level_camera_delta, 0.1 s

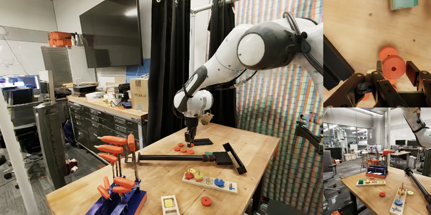R 152 419 812, -1 100 -1, -47 -1 -88, 36. Camera 475, -1 24 97, 100 3 0

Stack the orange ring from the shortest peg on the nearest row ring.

R501523502501500500464
